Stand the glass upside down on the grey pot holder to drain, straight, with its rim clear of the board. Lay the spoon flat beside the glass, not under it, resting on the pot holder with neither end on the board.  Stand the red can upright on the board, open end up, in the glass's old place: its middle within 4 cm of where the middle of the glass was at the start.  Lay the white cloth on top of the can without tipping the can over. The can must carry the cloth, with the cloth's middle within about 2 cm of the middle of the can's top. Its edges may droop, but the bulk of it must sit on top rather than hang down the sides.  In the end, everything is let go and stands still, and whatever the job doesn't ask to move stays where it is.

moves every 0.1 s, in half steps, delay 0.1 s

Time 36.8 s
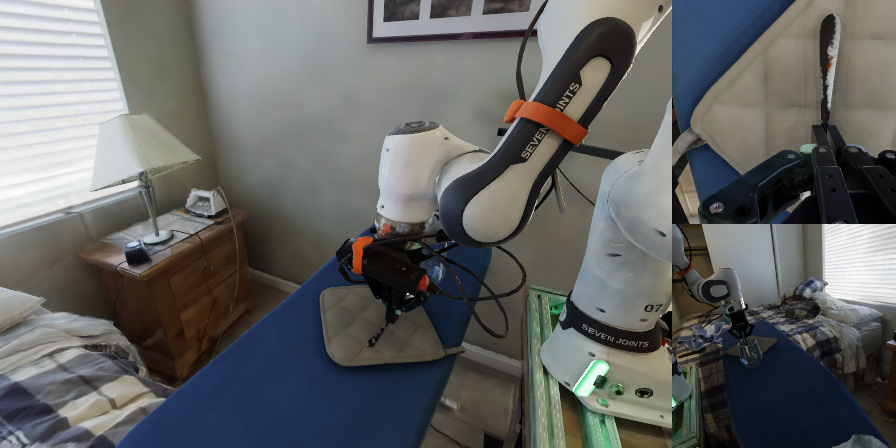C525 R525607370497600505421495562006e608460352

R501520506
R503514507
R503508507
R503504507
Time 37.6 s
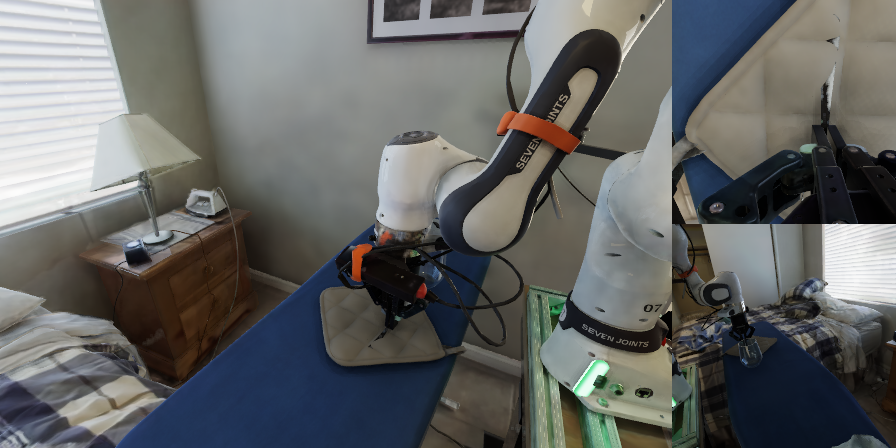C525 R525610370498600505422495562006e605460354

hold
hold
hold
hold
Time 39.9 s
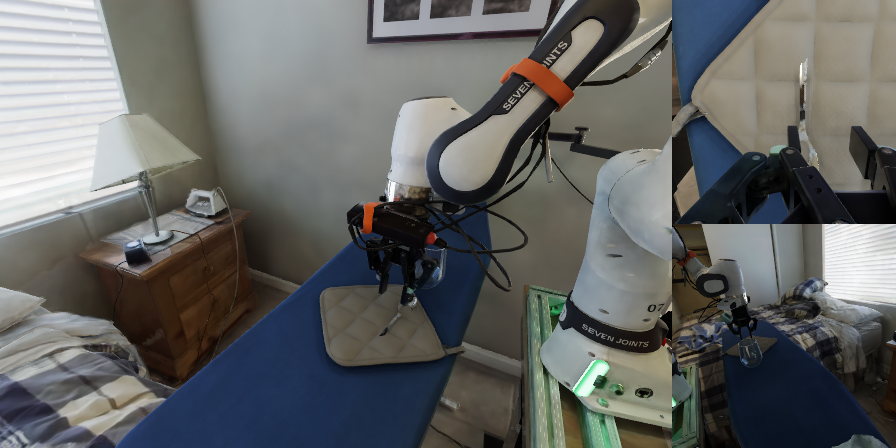C525 R527596377488599490422497562047e622461351

R564414555454486534536
R559434556459488530527
R552450554462488527517
R546458557464488524508
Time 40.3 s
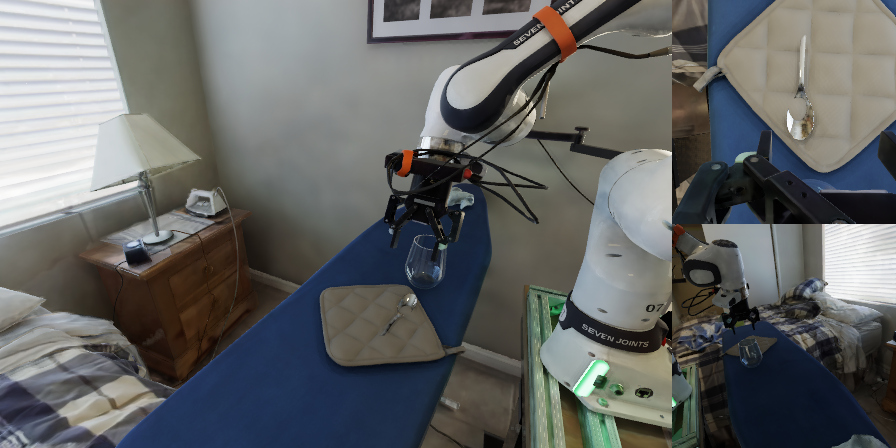C525 R537583388474592470419497559084e640465350

R543460564464490524500
R540462572465490522500
R542468579465490522500
R543476584465490522500
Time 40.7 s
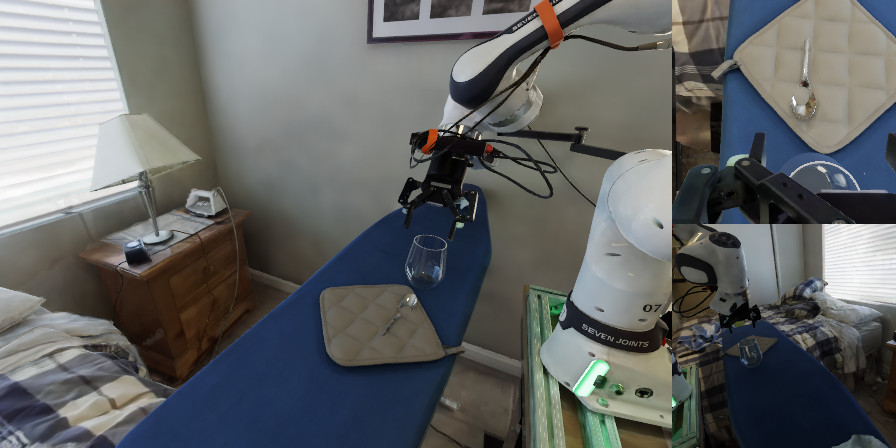C525 R545577397465582455417496556088e642466352

R544482587466490520500
R541492588466490520500
R535500583469492517500
R528508576472492515500
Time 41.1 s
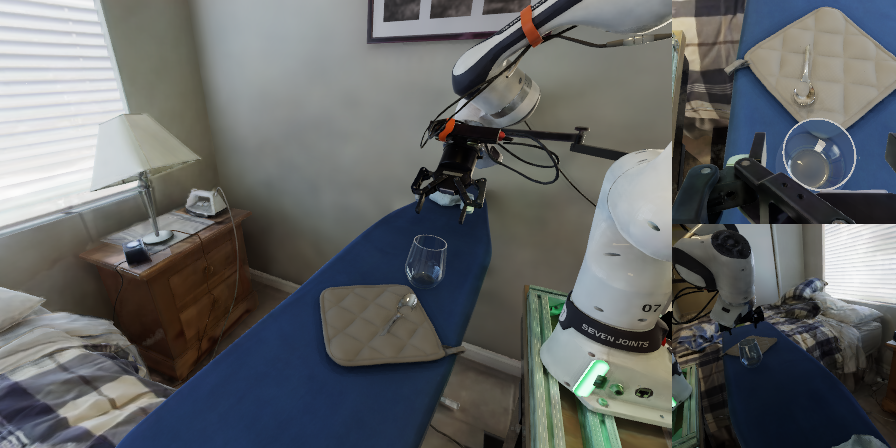C525 R553573407459570442416495554088e635463360

R520512565478492511500
R512512552481492509500
R504514542481492509500
R500514534481494509500
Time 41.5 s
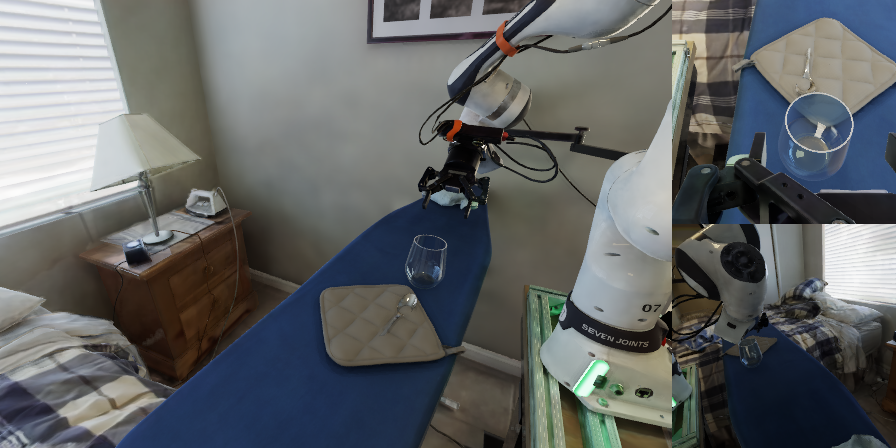C525 R558574415456561434415495552088e623462370

R498516530483494510500
R499518529484494508500
R498518528486494510500
R498516528486496510500
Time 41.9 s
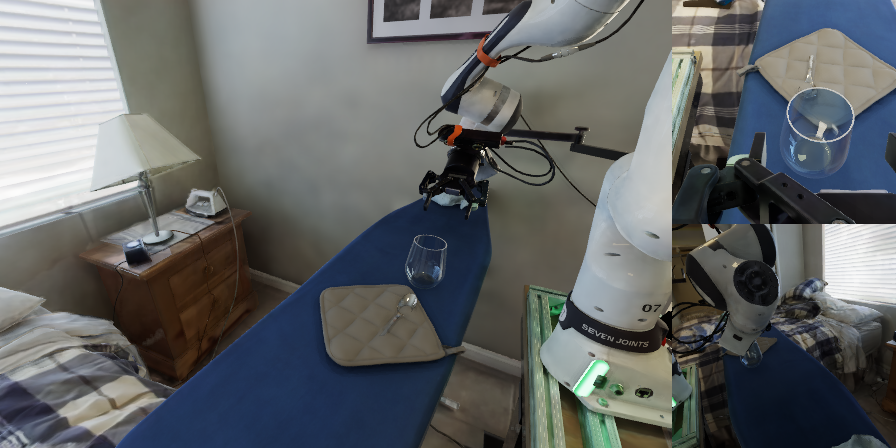C525 R560575417456555429414496551088e612462377

R498514528486496510500
R497510525490498508500
R497506522494500505500
R495502518
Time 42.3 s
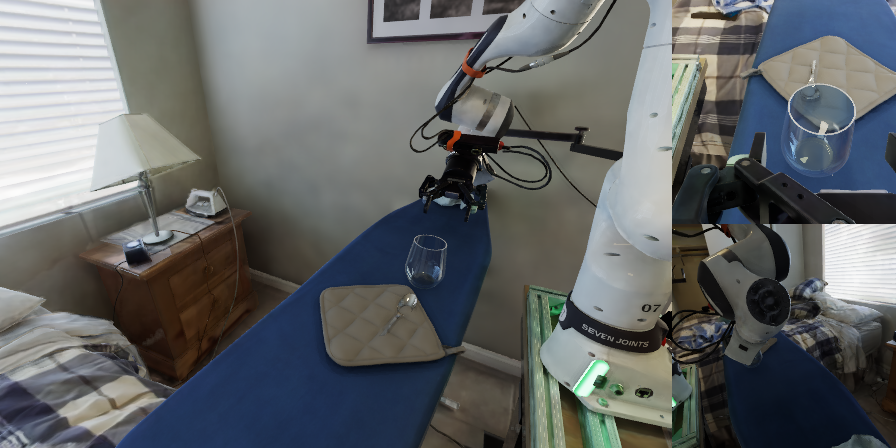C525 R560578419456550425413496549088e603464382

R494498515
R492494514498502506500
R492494514498502506500
R494496513
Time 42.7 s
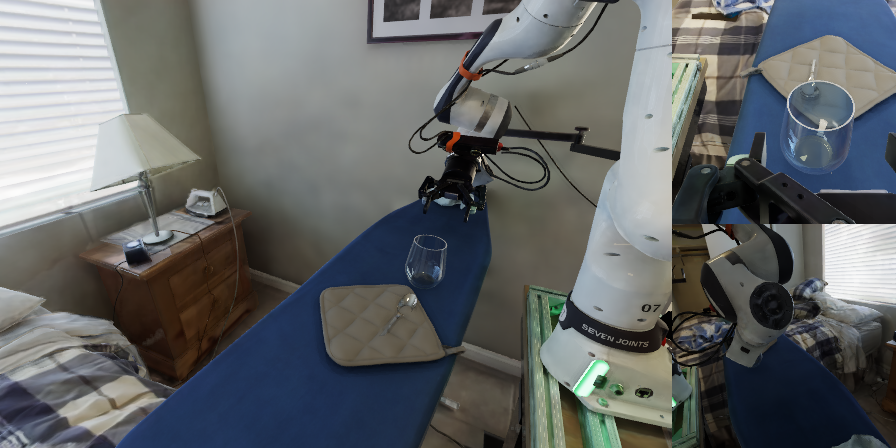C525 R560578420455549425413496549088e601465384

R497500508
R498504503
hold
hold
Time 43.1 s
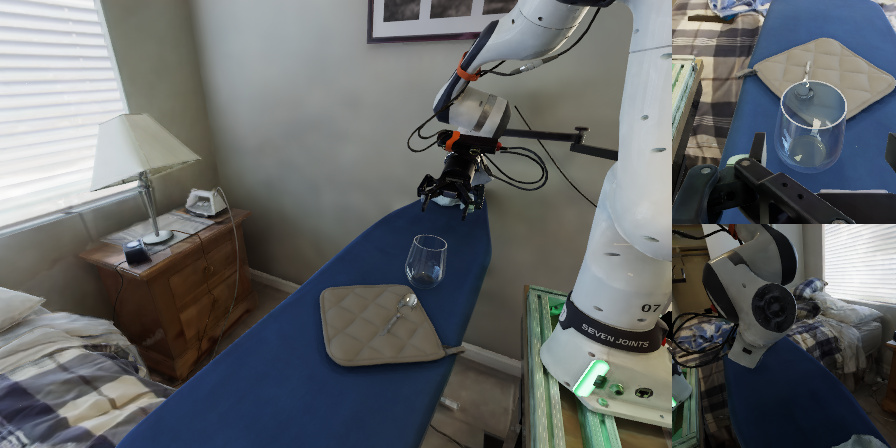C525 R560577421454548425413495550088e600466385

hold
hold
R498496499
R498496499
R498496499
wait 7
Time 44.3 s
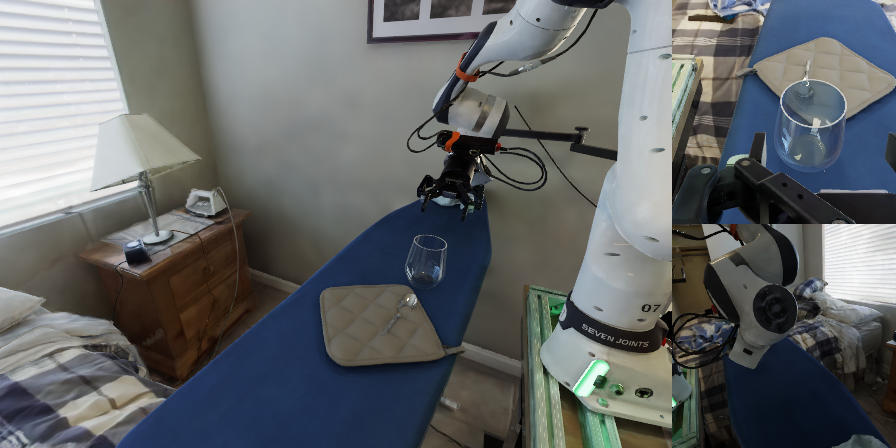C525 R560578421454548425413495549088e599466385

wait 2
R501502496
R501502496
R484506471488500504500
R468510445478498511500
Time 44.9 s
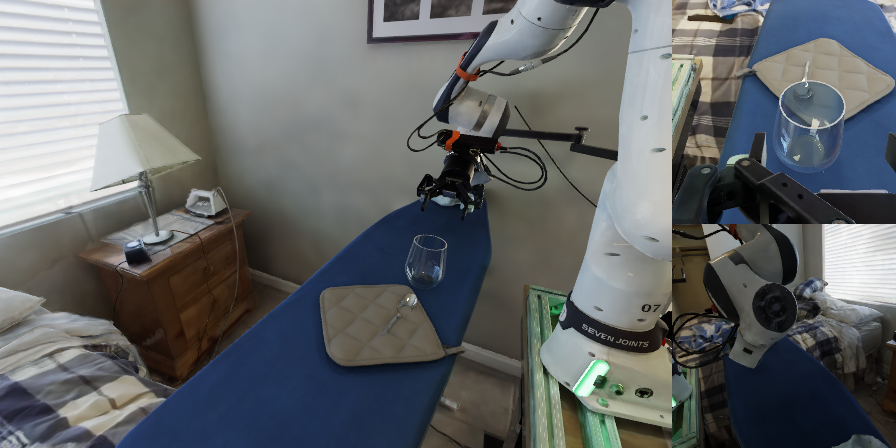C525 R559577421454547425413494549088e599466385

R458514434472498515500
R455530429466498517500
R457542433463498521500
R468544448469498517500
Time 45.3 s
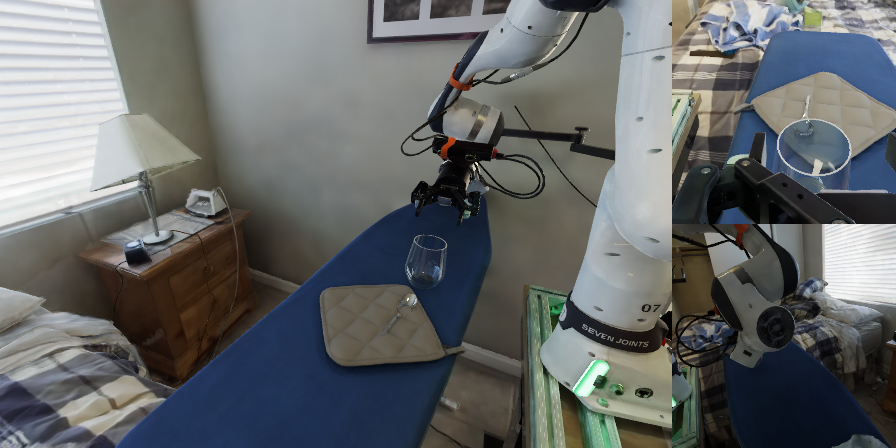C525 R553576411452533419413495549088e595468387

R478556462471500516500
R486558475477500516500
R489556485480502515500
R492544497488500511500
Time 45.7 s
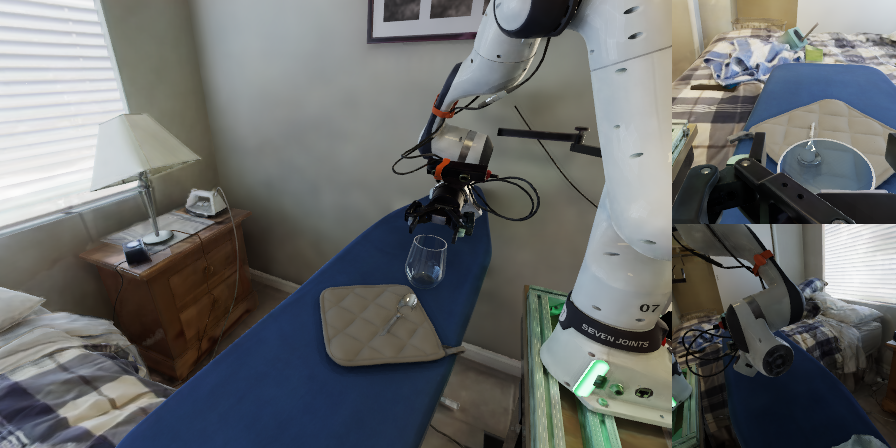C525 R549582402451518414413497549088e585474394

R497540508491500509500
R498536513495500507500
R500532514
R501532513
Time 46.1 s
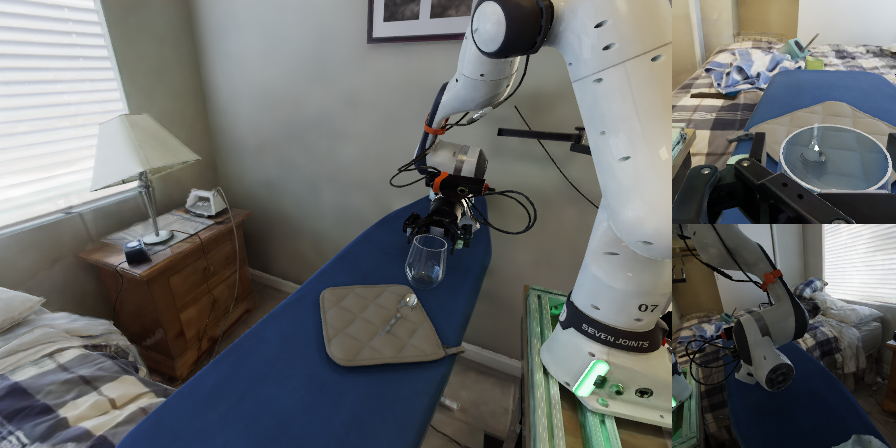C525 R548586401451513414413497549088e580479398

R501532513
R502532511
R502532511
R502528511
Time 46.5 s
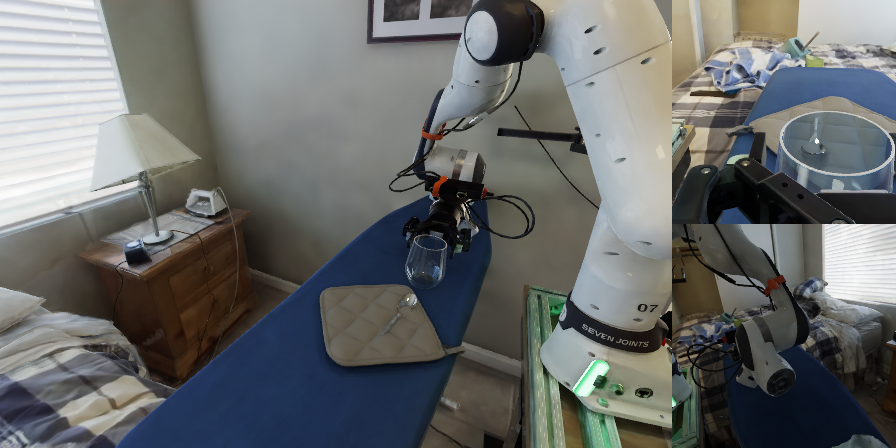C525 R548589401451512413413497549088e578481400

R500524510
R499518512
R499516512
R500514510
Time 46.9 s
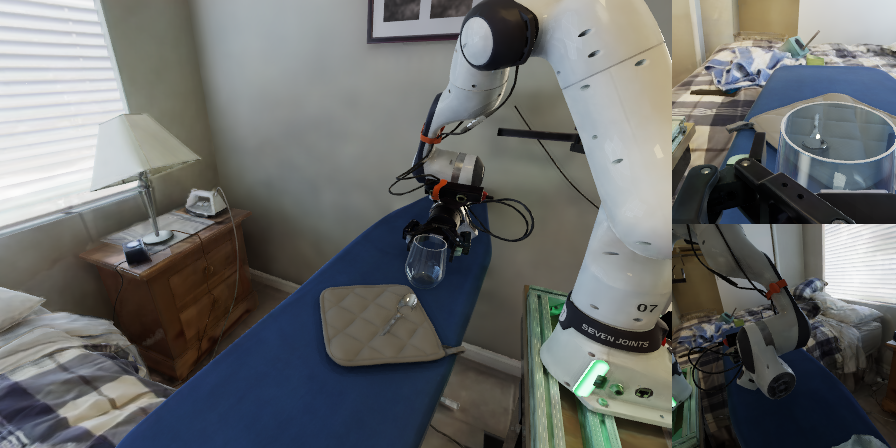C525 R548591401452512413413497549088e577483401

R500512510
R501512508
R501508506
R500504503
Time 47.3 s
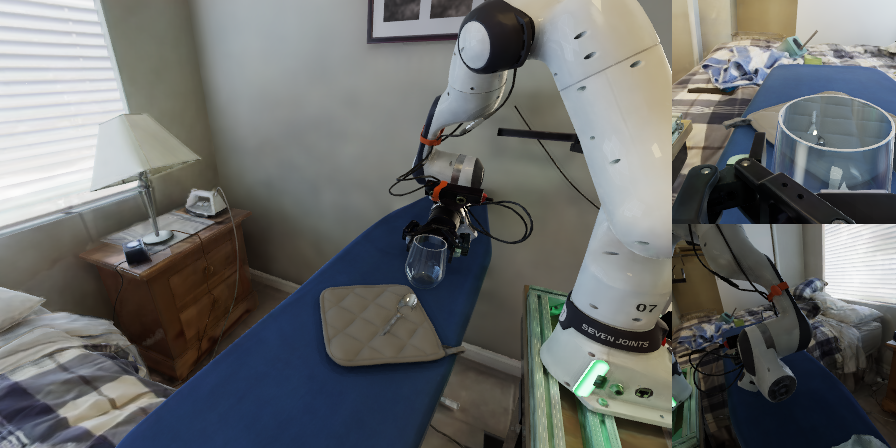C525 R548592402451511414413496549088e576484402

hold
hold
hold
hold
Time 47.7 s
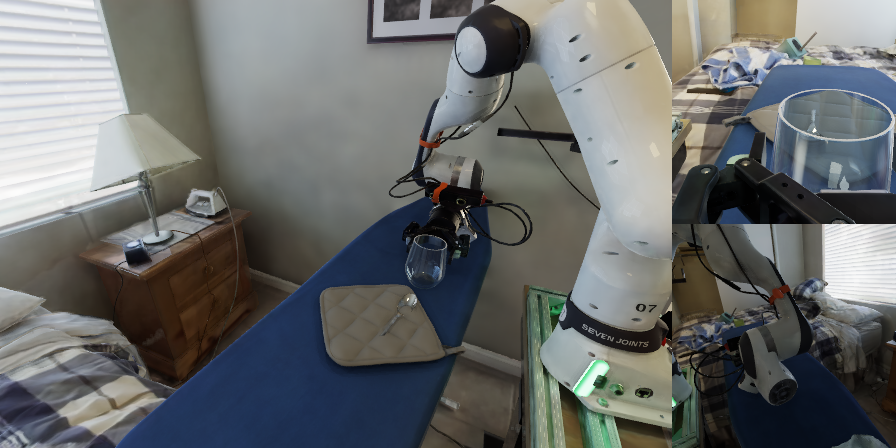C525 R548593403451511414413495549088e576485403

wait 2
R501498498501500498460
R501498498501500498460
R501498498501500498460
R501498498501500498460
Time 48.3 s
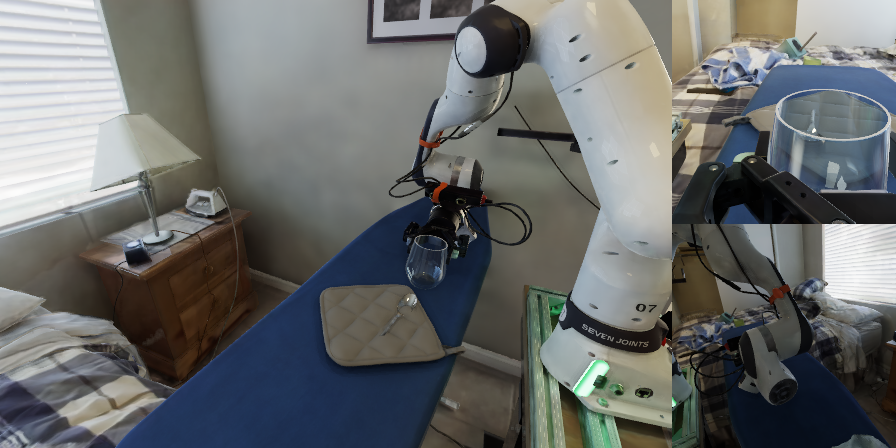C525 R548593403451511414413495549082e576485403

R501498498501500498460
R501498498501500498460
hold
hold
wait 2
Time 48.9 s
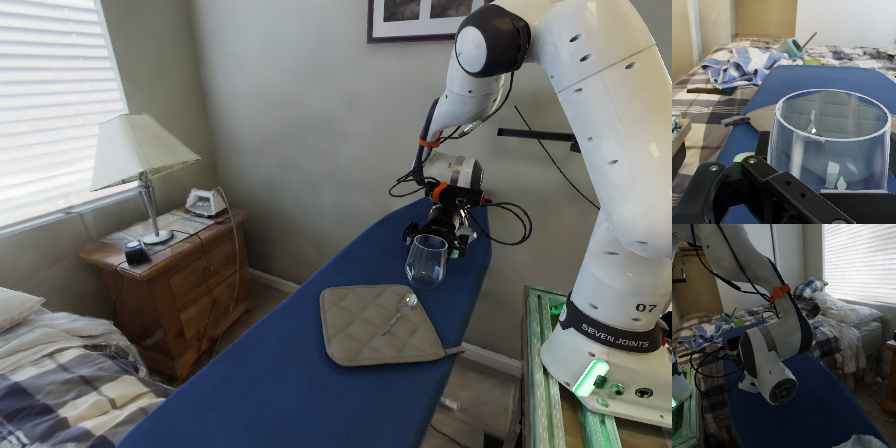C525 R548593403451511414413495549082e576485403

R502484497501498506490
R503470495501496513490
R503460495503492527490
R505454493504486539490
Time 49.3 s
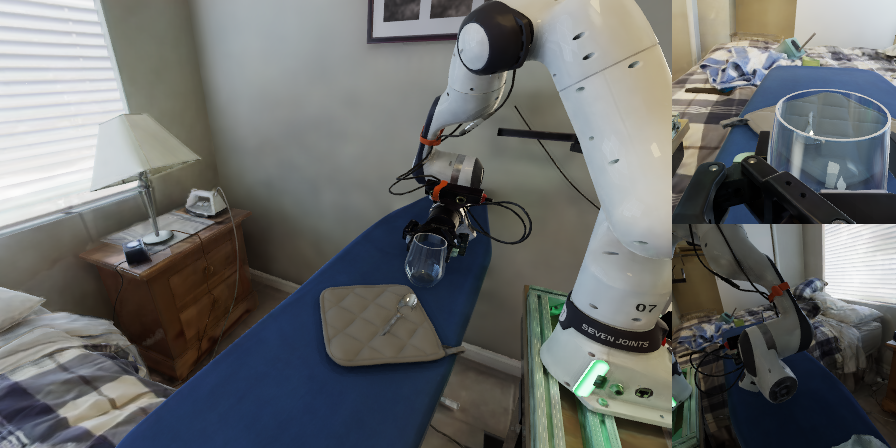C525 R548591403450511414413493549082e577484403

R509454491504482549490
R511458495505480555490
R510462500506478558490
R510462502505478559490
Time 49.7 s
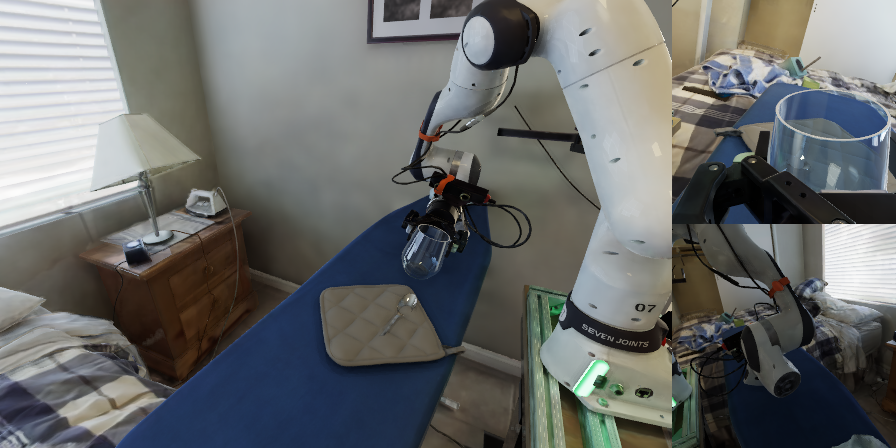C525 R547585401454504411414473543082e578483402

R511472505502482543490
R510484507498488528490
R511494508496492517490
R513498506495494511490
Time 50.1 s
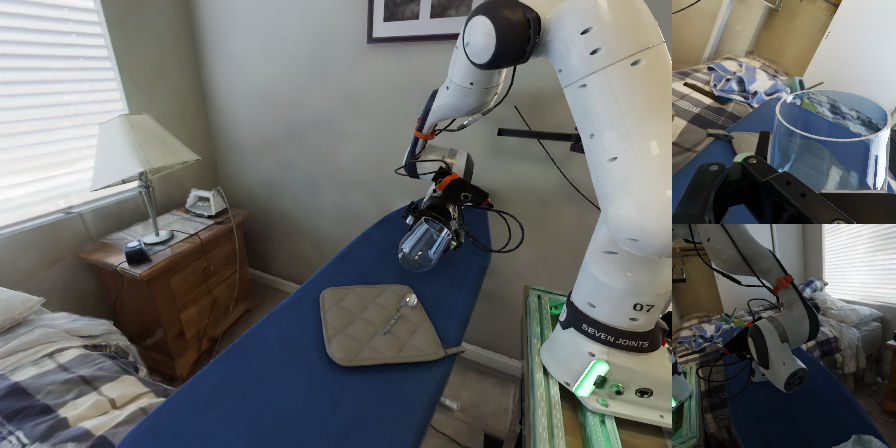C525 R547581401460500409418456537082e579483403

R513500506496494509490
R513500506494494508490
R508502506495496507490
R505504506
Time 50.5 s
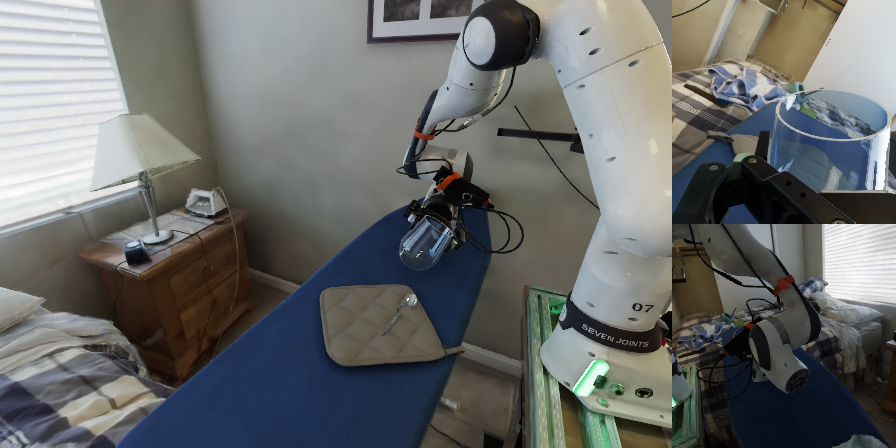C525 R548580401461498408419454536082e579484404

R503506502
hold
hold
R498496499
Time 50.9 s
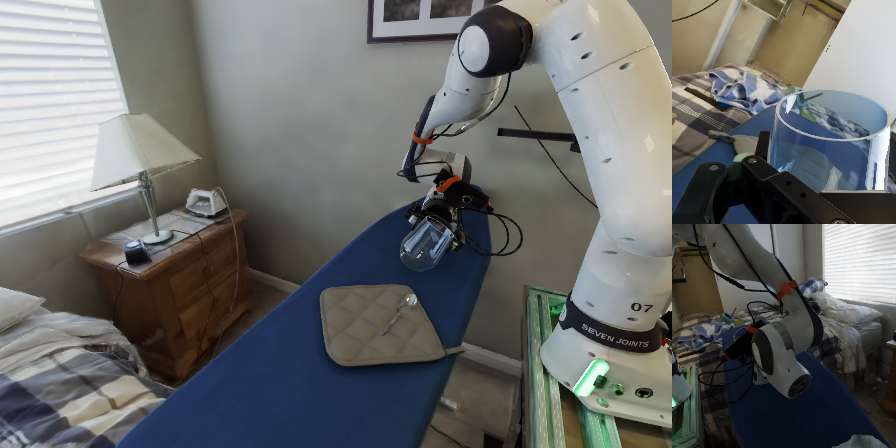C525 R549581402462495408419453536082e578486406

R498496499
R498496499
R500496497
R500496497
R500496497
R500496497
R500496497
R500496497
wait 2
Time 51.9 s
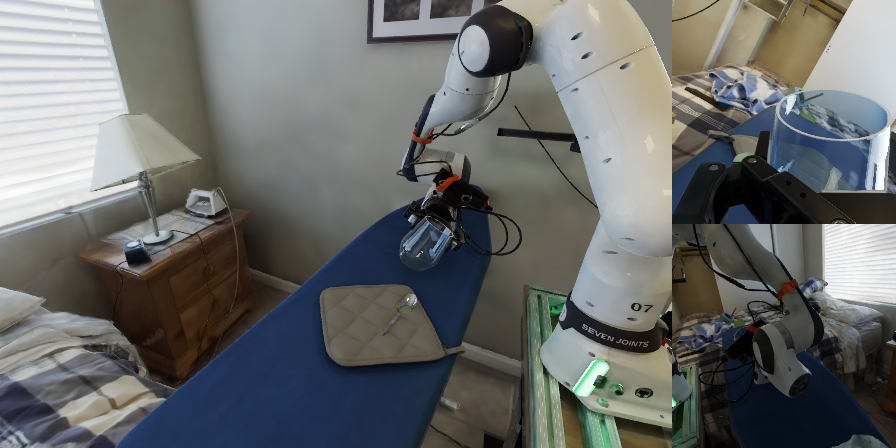C525 R549581402462496408419453535082e578486406

hold
hold
hold
hold
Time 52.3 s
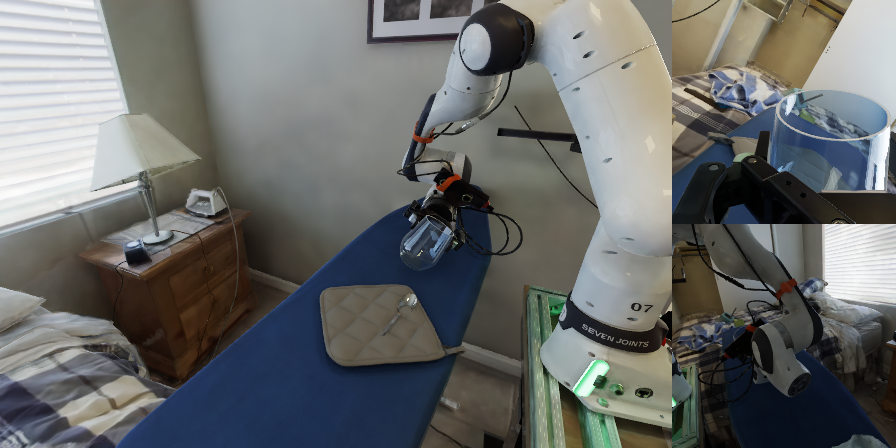C525 R549580402462495408419453536082e579485406

R495494497502494514490
R490486493505490531490
R483480486508484545490
R475474483506482553490
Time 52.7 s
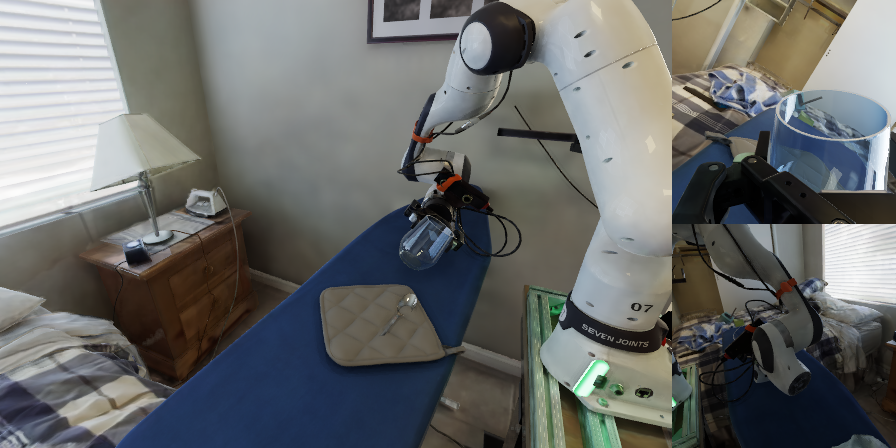C525 R548580401464495407422448534082e578485406

R474474482507480556490
R473474483506480558490
R473474483505480559490
R473476483505480559490
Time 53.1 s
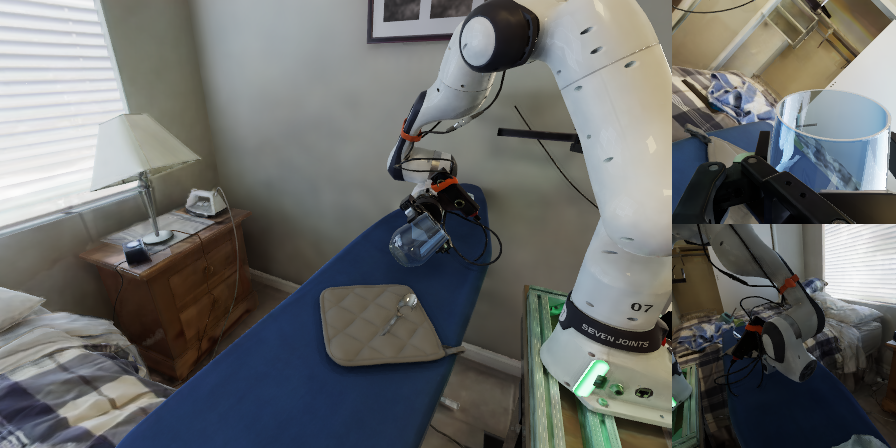C525 R544576397474491404434429524082e577485404

R470480484505480559490
R470484484505482559490
R468486483503482561490
R468488483503482561490
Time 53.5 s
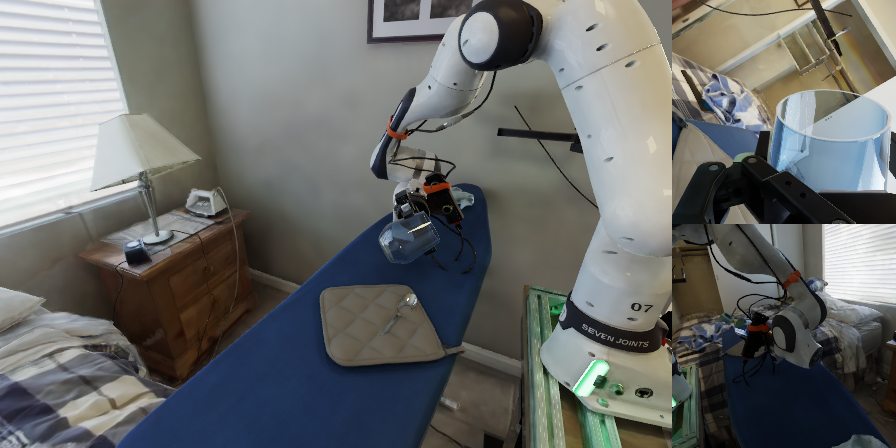C525 R540574393486489402454413516082e576485403

R468488483503480561490
R467490481503480561490
R467492481503480561490
R465494480503480561490
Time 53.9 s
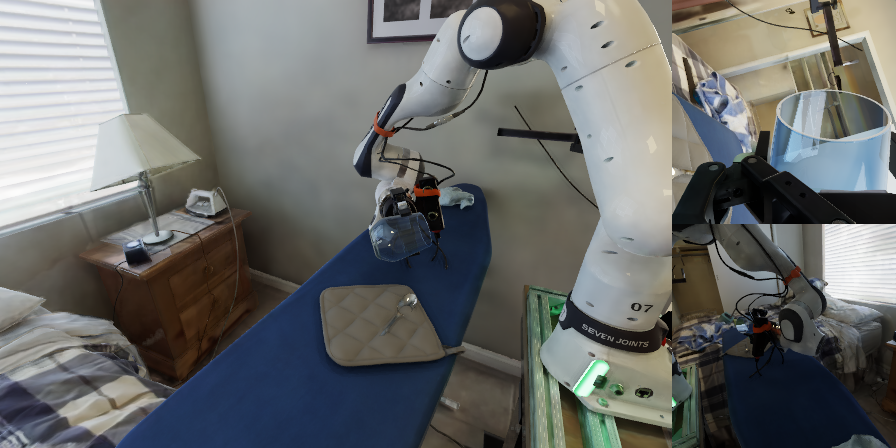C525 R535572389497490401478403510082e574485402

R465502480503480561490
R463510479506480561490
R463518479506482561490
R463524479506482561490
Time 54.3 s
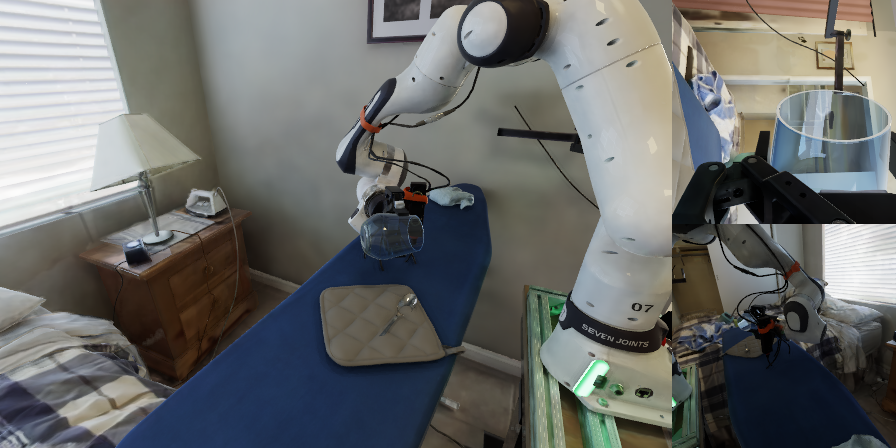C525 R531571385509494401503400507082e572485401

R463526479505482562490
R461526480505480562490
R461526480505480562490
R459526481505480562490
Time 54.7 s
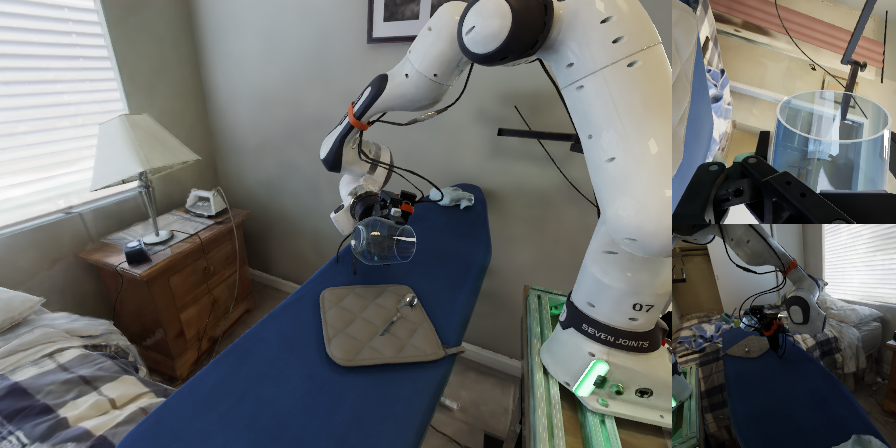C525 R526574381518501402529404504082e570485399

R461528480505480562490
R462530481505480562490
R465532483505480562490
R467536484502480563490
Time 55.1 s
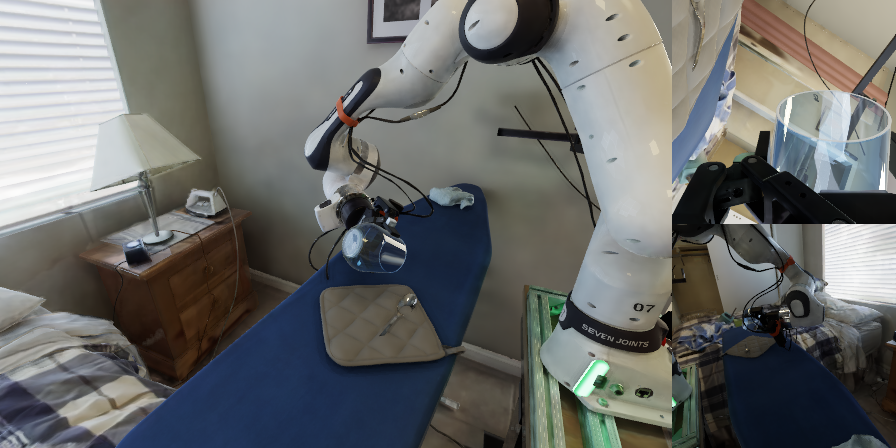C525 R521577378526511404553416504082e569485397

R468538487502480563490
R468540487502480563490
R466542486503480561490
R467540484503480561490
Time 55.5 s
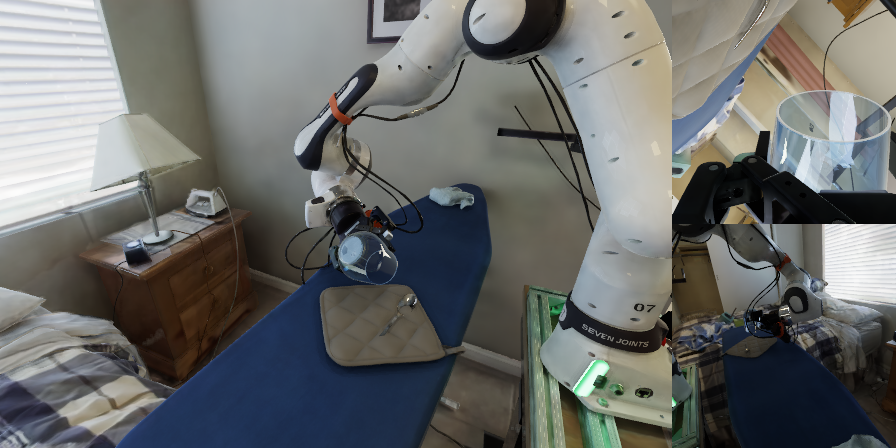C525 R517582376529522407574433507082e568484395

R470540484503478561490
R474540484502478563490
R482540485502478563490
R489538488503480561490
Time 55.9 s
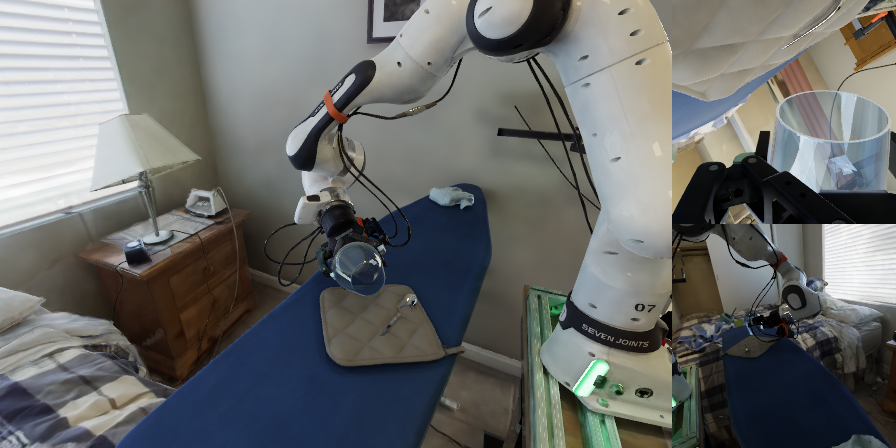C525 R513588375531534411588454513082e568483393

R495528489502484546490
R500524493502486543490
R500522493500486542490
R499524494500486542490
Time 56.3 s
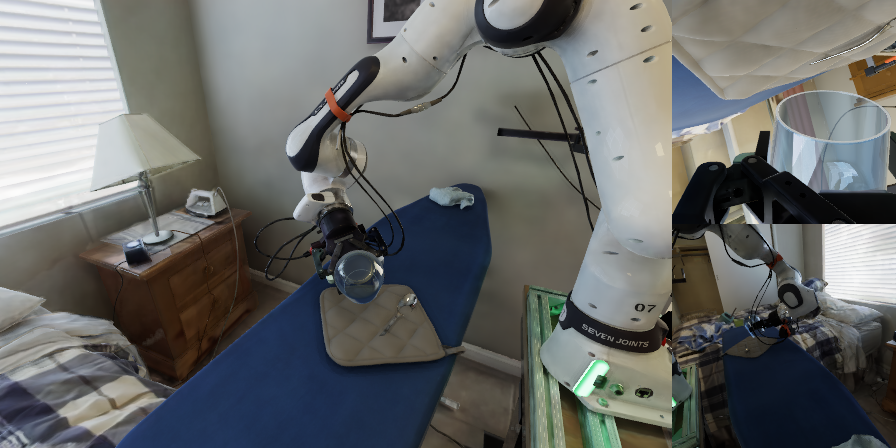C525 R512592374529542414595473518082e569481391

R500524493500486542490
R499524494500486542490
R499524494501484540490
R499520494500488534490
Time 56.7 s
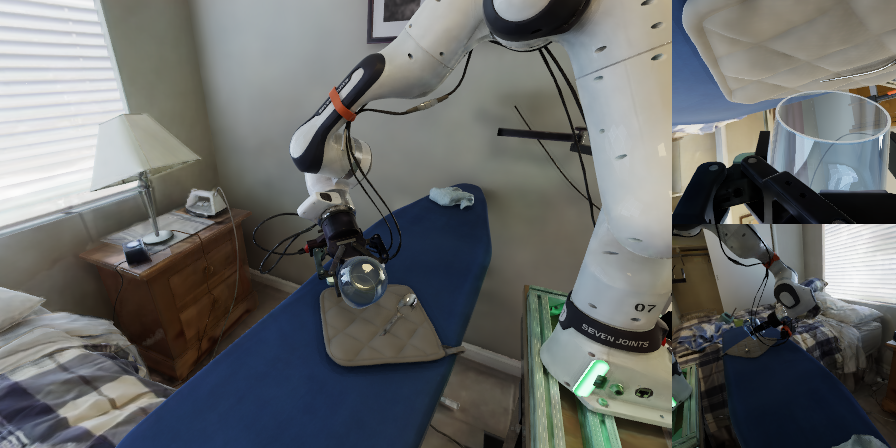C525 R512595374526549416597489523082e571479390

R499512494498490523490
R499508494497494518490
R499504494496496512490
R498504496498496510490
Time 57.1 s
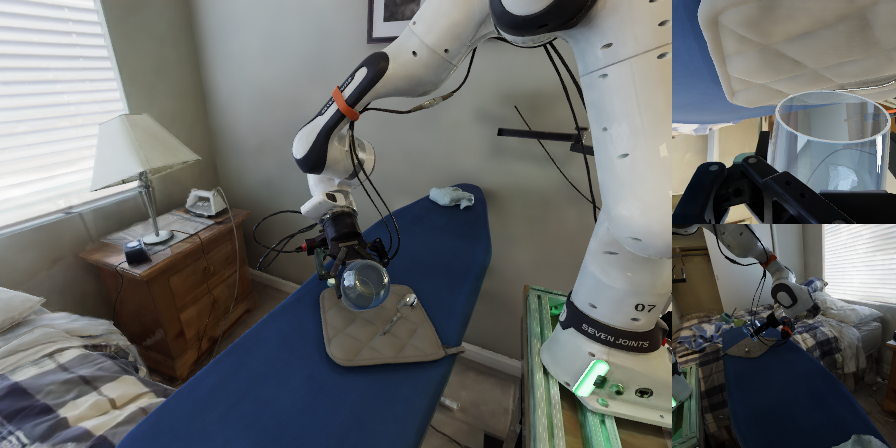C525 R512597374524552418596496527082e572478389

R496504495496496509490
R496504495497498508490
R497502498497498505490
hold
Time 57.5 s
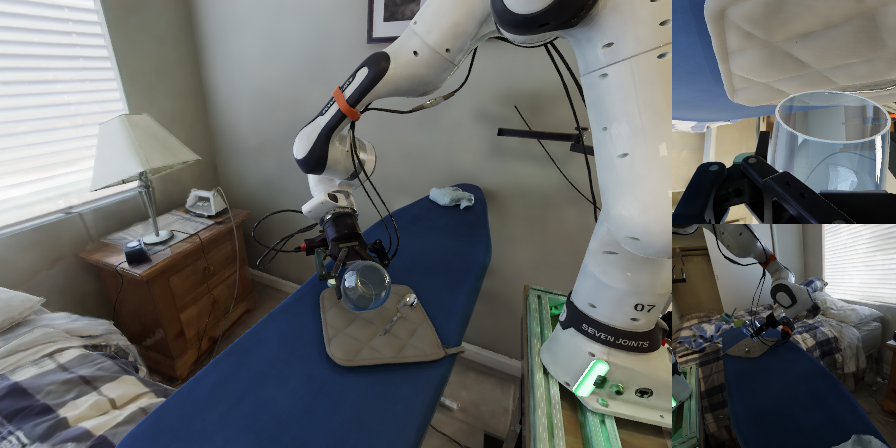C525 R512597374524552418596500528082e572478389

hold
hold
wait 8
R496498499
R496498499
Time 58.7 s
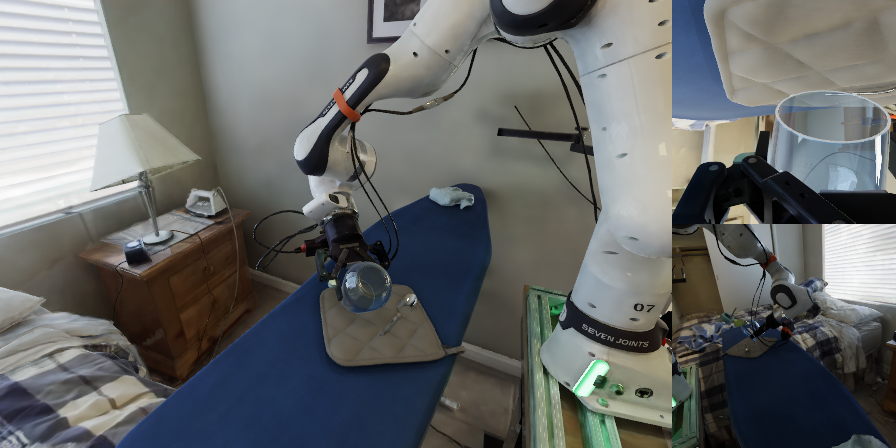C525 R512598374524552418596501529082e572478389

R496498499
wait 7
R502518501
R500538503
R497560508503500500490
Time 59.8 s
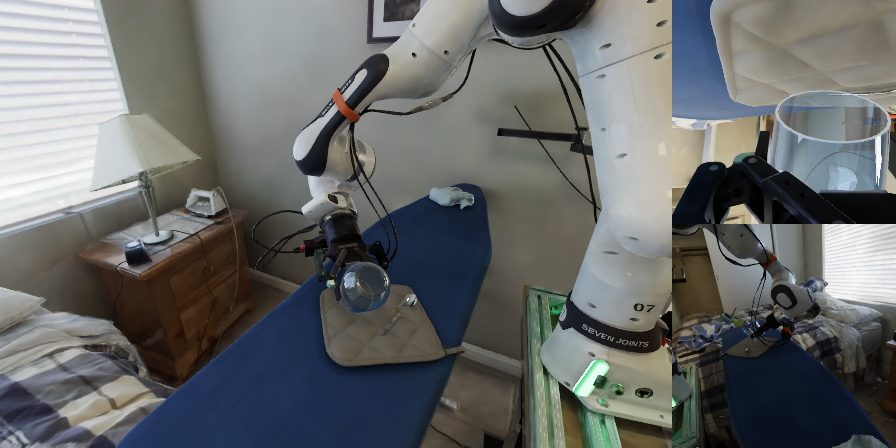C525 R512598374524551417596501528082e572479390

R494576515506502502490
R494564515508500503490
R493562524509500504490e490526532
R490572535511500505490e490532539
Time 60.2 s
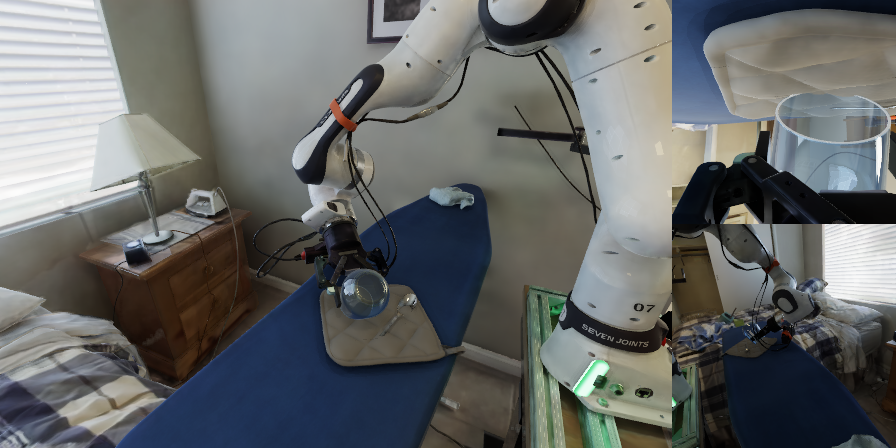C525 R511601373524550417596500528082e570481392

R487578542511500505490
R484582550514500505490
R486584551517498504490
R487582550515496503490
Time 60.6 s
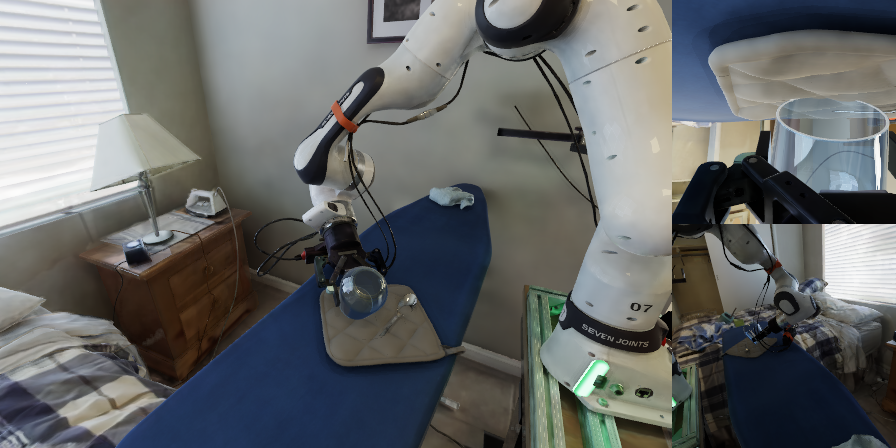C525 R511603375522549416596502526081e570483395

R491578545515496503490e487540542
R493572541513496502490e492538543
R497564535513496502490
R499562533512498501490
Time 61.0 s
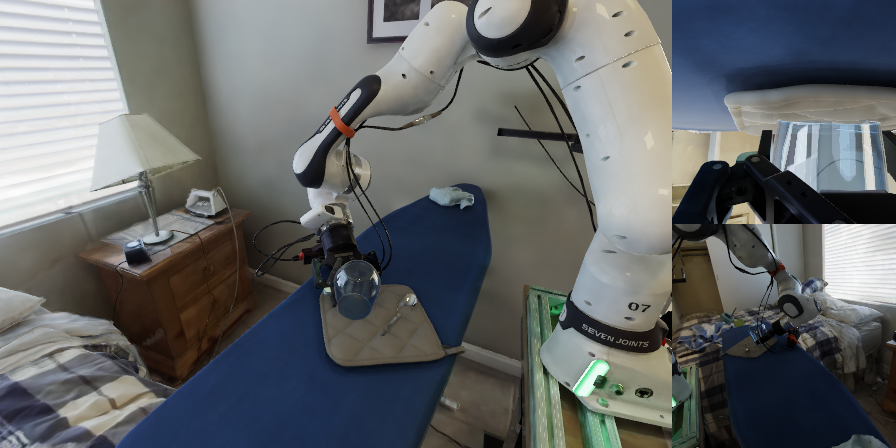C525 R509606379522550416596502527079e570486398

R499560533512496501490
R500556532514496500490
R499556529514496500490e499524526
R501556530514496500490e499522526
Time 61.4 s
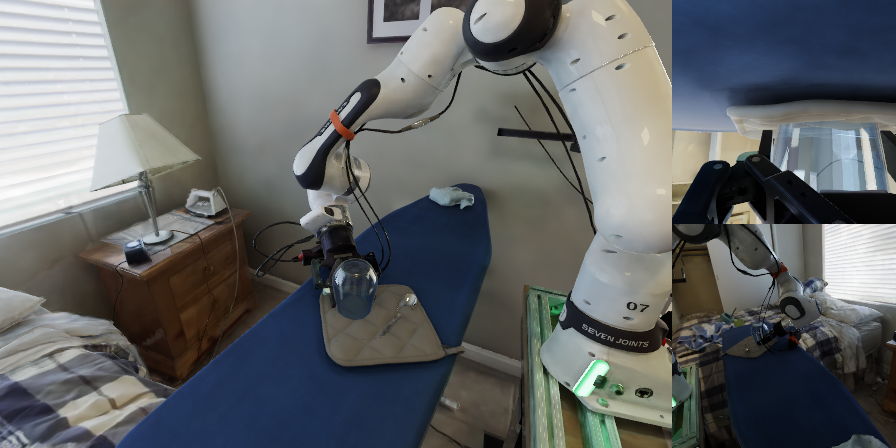C525 R508607380522549416596503527078e570487401

R501556530514498500490
R501556530513498502490
R501556530516498502490
R501556530516498502490
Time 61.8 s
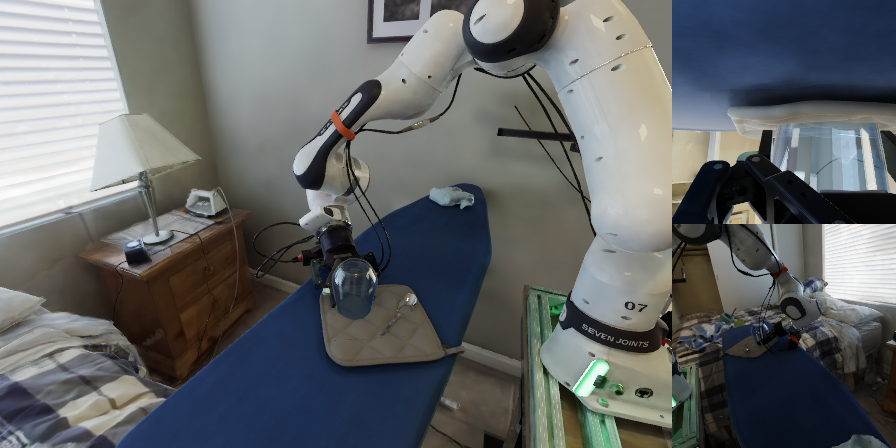C525 R508607380522549416596502527078e570488402

R501556530516498502490
R501556530516498502490
R500526514512498501490
R499496502507498500490
R499496502507498500490
R500498503507498500490
R504500505508498499514
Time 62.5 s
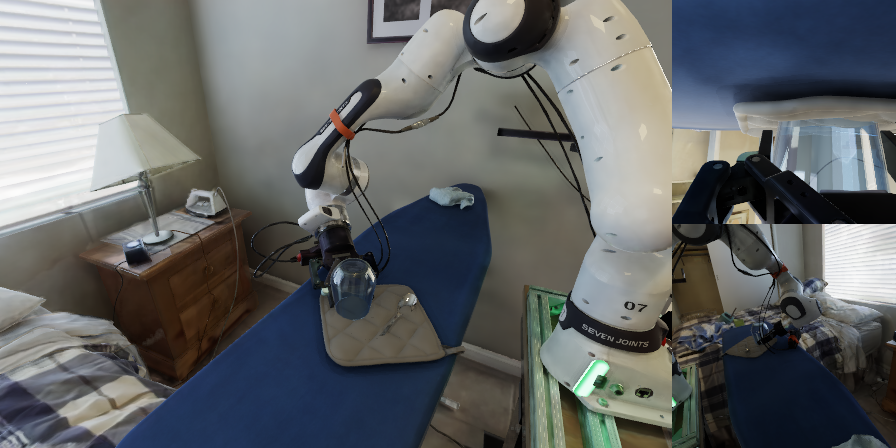C525 R507606379522549416596503527078e570488402

R507502507508498499510
R509502509508498499510
R510504510508498499500
R510504510507498500500
